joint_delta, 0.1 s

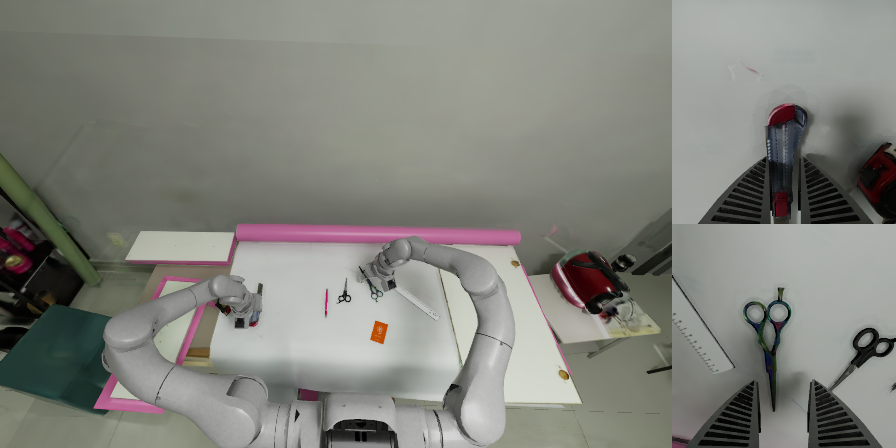R joints 40 -26 -134 -82 -45 37 17, 620 -91 67, 31 17 -94, -44 90 2, 52. L joints -67 73 164 -113 51 -33 -33, 464 374 40, 29 1 -96, -3 100 0, 29. Camera -101 58 1227, 66 0 -75, 3 -100 2

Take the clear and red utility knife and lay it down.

R498489493494482488495501 L518503495503506502499471
